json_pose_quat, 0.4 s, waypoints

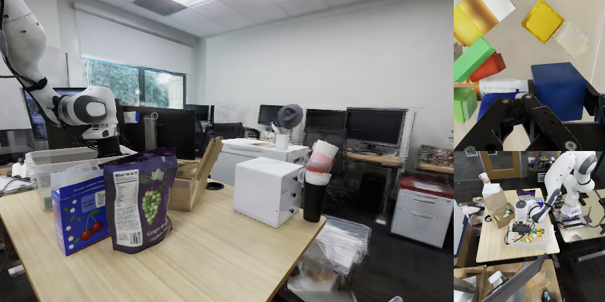R 536 212 47, 5 -8 -100, 97 -21 6, 53. Camera 126 -591 351, 80 56 -21, 58 -82 4
{"arm": {"position": [0.536, 0.212, 0.047], "rotation": [0.047, 0.779, 0.625, -0.008], "gripper": 0.053}}

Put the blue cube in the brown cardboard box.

{"arm": {"position": [0.527, 0.223, 0.192], "rotation": [0.051, 0.735, 0.676, -0.002], "gripper": 0.013}}
